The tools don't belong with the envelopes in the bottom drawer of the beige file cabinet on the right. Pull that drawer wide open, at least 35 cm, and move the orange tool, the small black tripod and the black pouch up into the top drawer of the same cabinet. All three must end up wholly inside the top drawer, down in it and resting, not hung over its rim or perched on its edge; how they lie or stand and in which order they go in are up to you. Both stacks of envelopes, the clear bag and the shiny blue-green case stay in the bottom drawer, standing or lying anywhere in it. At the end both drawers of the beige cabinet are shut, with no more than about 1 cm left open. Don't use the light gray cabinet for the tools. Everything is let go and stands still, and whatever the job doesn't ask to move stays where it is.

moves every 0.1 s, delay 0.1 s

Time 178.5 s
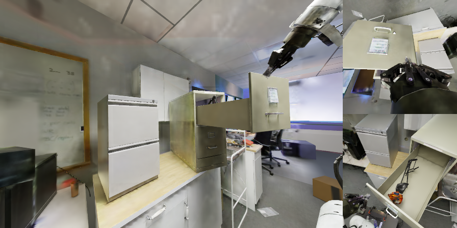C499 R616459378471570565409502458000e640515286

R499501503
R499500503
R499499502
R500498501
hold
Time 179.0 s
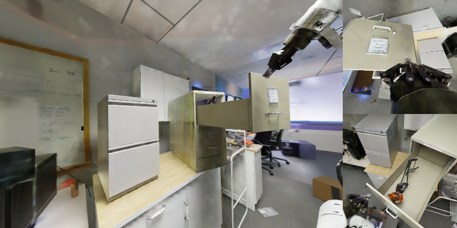C499 R616460379469569565410501456000e642516285

hold
hold
hold
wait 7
R498500504
R497501508
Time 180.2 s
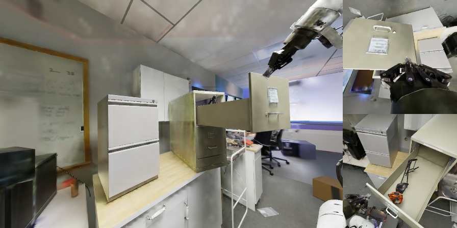C499 R616459379469569566410501456000e641516285

R496501510
R496500511
R497499511
R497499511
R497499511
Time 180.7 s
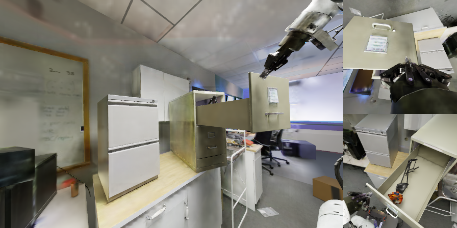C499 R614459383470570565410502456000e641515287

R497499512
R496499517
R494499523502501501500
R489499537504501502500
R484499550505501502500
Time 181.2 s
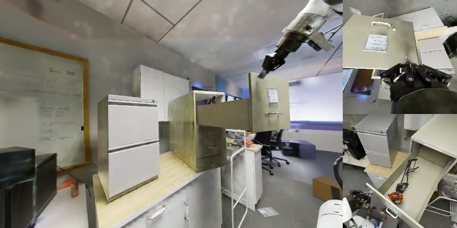C499 R613459384470570565410502456000e640514287

R477498568507502503500
R472498581509502504500
R467498594511503505500
R464497602512503505500
R462498606512503506500
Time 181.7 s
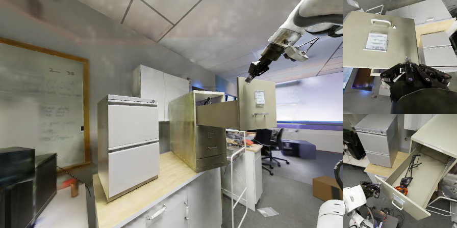C499 R607459402470564570409503458000e639513290

R461498606512503506500
R460498604512503506500
R460498602512503506500
R460498600512503507500
R460497599512503507500
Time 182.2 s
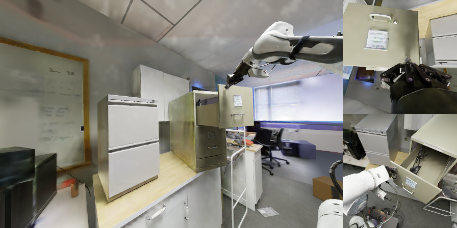C499 R593459439469552580408505461000e633507302

R460496598512503507500
R460496597512503506500
R461496594511503506500
R462495592511503505500
R465495583510502504500
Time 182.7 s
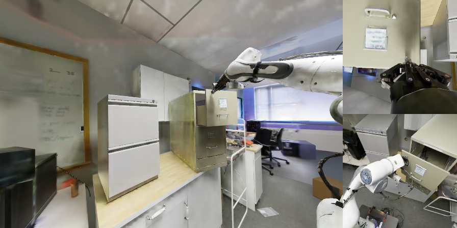C499 R583459467468540586407503464000e626504317

R468494575509502502500
R472494563508502501500
R475494554507501501500
R478494545507501500500
R480494538506501500500
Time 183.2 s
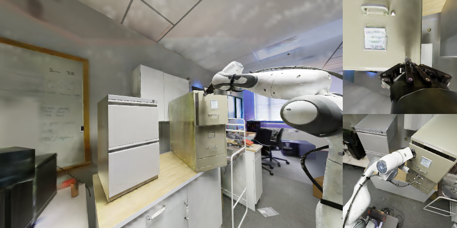C499 R575459489468532589406502466000e615504334

R483494529505501500500
R485494523505500500500
R487494517504500500500
R488494514504500500500
R489494512504500500500
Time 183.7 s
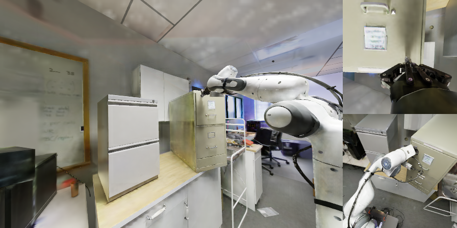C499 R572459497469529590406503467000e610506341

R489494512504500501500
R489494512504500501500
R489494512504500501500
R489494512503500500500
R489494512503500500500
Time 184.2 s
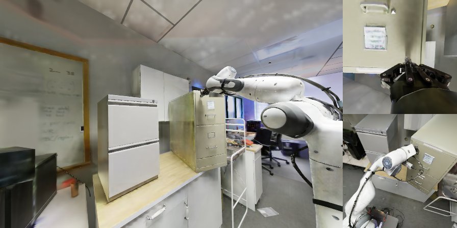C499 R571459499469529591406503467000e609506343

R489494512503500500500
R488496514503500500500
R500500500500500500500
R500500500
hold
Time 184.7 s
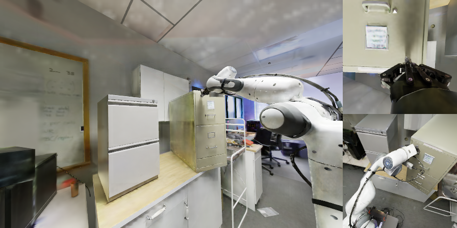C499 R573459500470529591405503468000e609507344

R497500499
R495500498
R493500498
R493500498
R498500487
R502500477
R507500461500499500534
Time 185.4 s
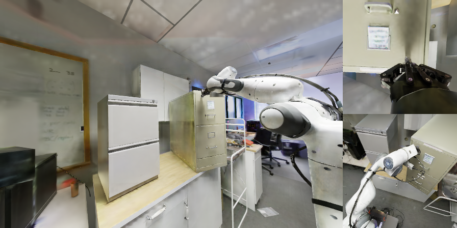C499 R574459500471528591405503468000e610506343

R511502447499499500534
R512504438499498501540
R512506434498498502540
R508510441498498502540
R505512449498498502540
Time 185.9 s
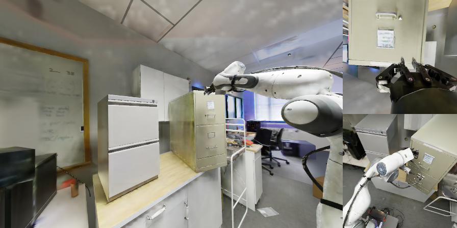C499 R581456487472528592405505469033e617504331

R500513464498498501540
R498513476499499501537
R496511485499500501528
R495510490499500501520
R495507492499500501511
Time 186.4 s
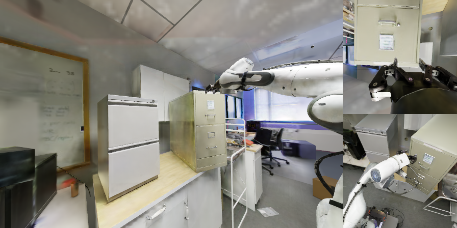C499 R583457478470528591406504467077e623503322

R496506492
R497504492
R498502493
R499501495
R499500497
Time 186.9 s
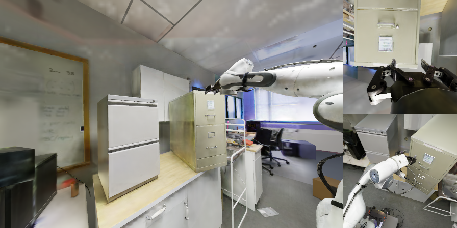C499 R582459477470529591405503468083e624503320

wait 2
R500500503
R500499503
R500499503
R500499503
R501499503
R501499503
R501499503
R500499502
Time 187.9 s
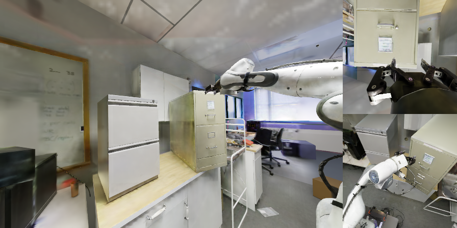C499 R582459476469529591406502467083e625504319

R500498502
R500498501
R500498501
R500498500
hold
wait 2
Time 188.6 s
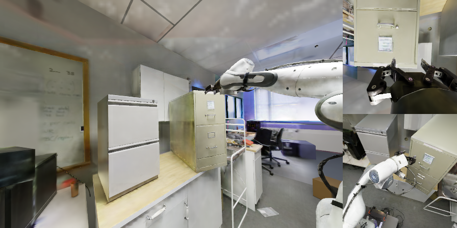C499 R582459476469528591406503467083e625503320

hold
hold
hold
hold
hold
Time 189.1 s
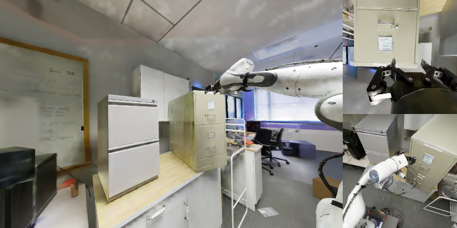C499 R582459476469528591406503467083e625503320

hold
hold
hold
hold
hold
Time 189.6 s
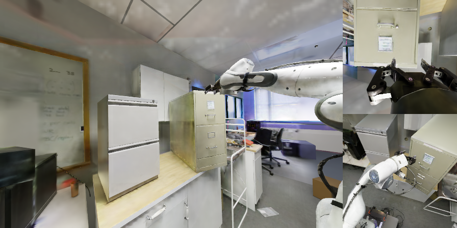C499 R582459476469528591406503467083e625503320

hold
hold
hold
hold
hold
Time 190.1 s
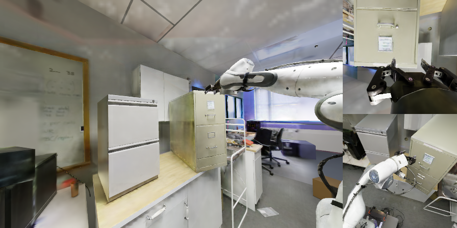C499 R582459476469528591406503467083e625503320

done
